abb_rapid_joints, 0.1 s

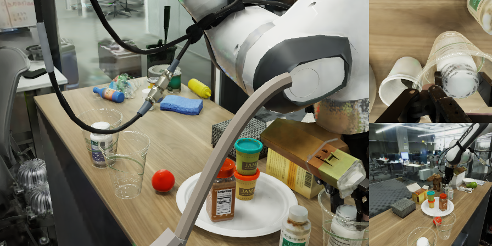R joints -20 30 5 -109 -3 151 -14, 668 -168 89, 22 -2 -97, 1 100 -2, 39. Camera 204 -490 472, 45 79 -42, 87 -50 0
MoveAbsJ [-20.0,30.3,5.4,-108.9,-2.6,151.2,-14.3], vmax, fine, tool0;
g_MoveTo 39.0;

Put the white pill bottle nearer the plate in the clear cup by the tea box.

MoveAbsJ [-24.9,26.8,7.5,-114.5,0.5,153.8,-20.3], vmax, fine, tool0;
g_MoveTo 0.8;
